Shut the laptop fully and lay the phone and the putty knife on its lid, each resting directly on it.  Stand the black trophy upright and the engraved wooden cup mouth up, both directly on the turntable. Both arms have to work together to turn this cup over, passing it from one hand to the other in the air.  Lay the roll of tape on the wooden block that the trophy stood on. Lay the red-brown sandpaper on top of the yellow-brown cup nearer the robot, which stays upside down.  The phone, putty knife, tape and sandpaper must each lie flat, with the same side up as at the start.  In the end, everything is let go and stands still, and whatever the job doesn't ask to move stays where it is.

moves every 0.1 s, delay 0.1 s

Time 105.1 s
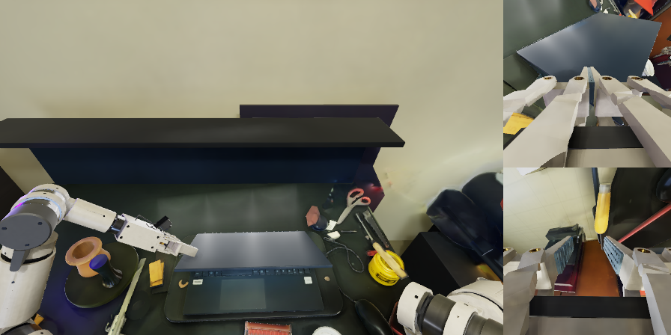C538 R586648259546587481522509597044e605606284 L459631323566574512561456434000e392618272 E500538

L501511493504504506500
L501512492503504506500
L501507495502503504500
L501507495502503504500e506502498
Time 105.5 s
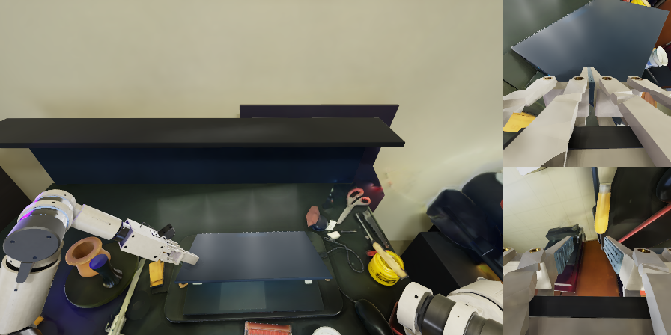C538 R586648259546587481522509597044e605606284 L459635321561578512560464429000e393619272 E500538

L501511494503504505500e506503497
L501512493504505506500
L501509495503504505500
L501510496502503504500
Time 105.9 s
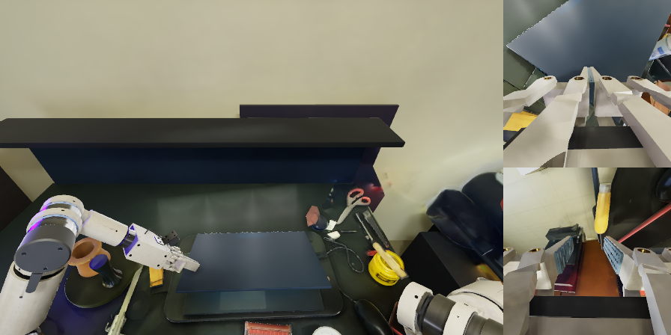C538 R586648259546587481522509597044e605606284 L460639318555583513558473424000e394620271 E500538

L501512495503504505500
L501511495503504505500
L501509496502503504500
L501509497502503504500
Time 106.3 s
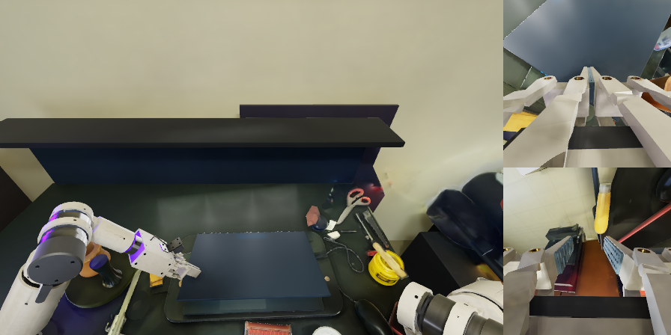C538 R586648259546587481522509597044e605606284 L460644317550586513556480420000e394621270 E500538

L500508497502503504500
L500508498502503503500
L501508498502502503500
L501507498502502503500
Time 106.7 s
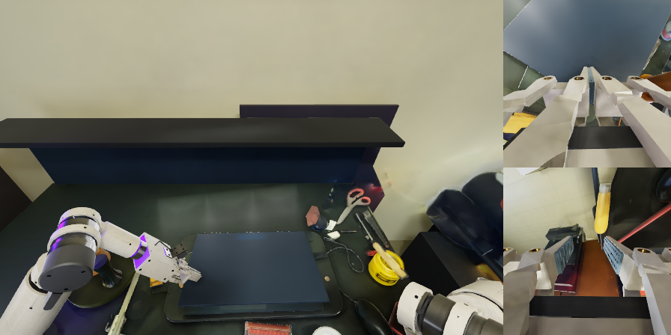C538 R586648259546587481522509597044e605606284 L460647316545588514554486417000e394621270 E500538

L500506498501502502500
L500505498501502502500
L500505499501502502500
L500505499501501502500
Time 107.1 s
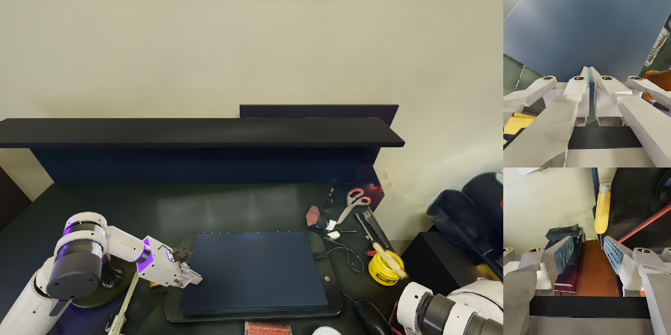C538 R586648259546587481522509597044e605606284 L460649315543589514552489415000e394622270 E500538

L500504499501501502500
L501503499
L501503499501501501500
L500503499501501502500
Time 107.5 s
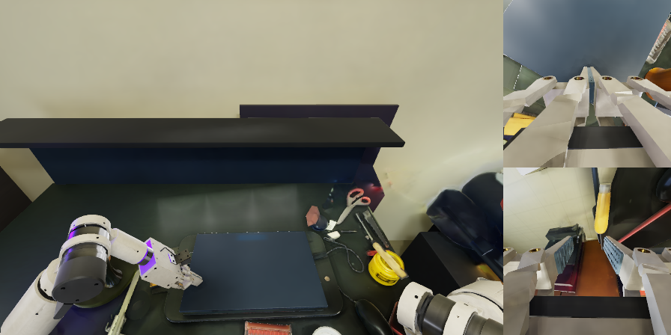C538 R586648259546587481522509597044e605606284 L461651315541590515551491415000e394622270 E500538

L500503500
L500503500501501501500
L500502499
L500502499501501501500e506503496
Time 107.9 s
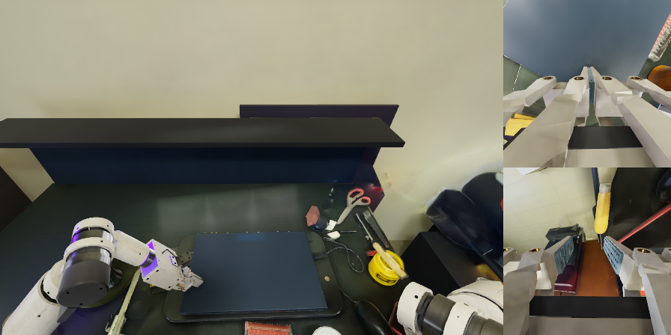C538 R586648259546587481522509597044e605606284 L461652315539591516551493414000e394622270 E500538

L501503500e507503496
L501503499500501500500
L500502499500501501500
L500502499501501501500
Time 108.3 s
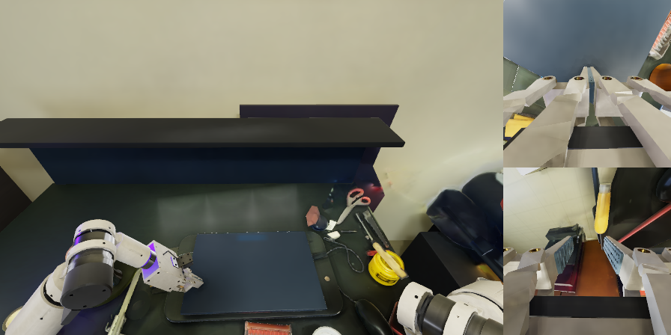C538 R586648259546587481522509597044e605606284 L461653314538591516549494413000e395623269 E500538

L501502500
L500503500500501501500
L500502500
Le506502497
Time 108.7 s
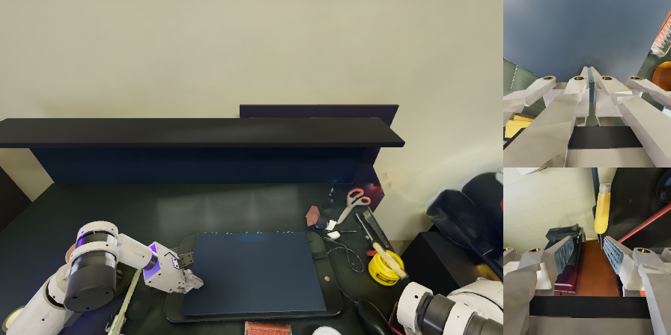C538 R586648259546587481522509597044e605606284 L461654314537591516549495413000e396623268 E500538

Le506502496
hold
hold
hold
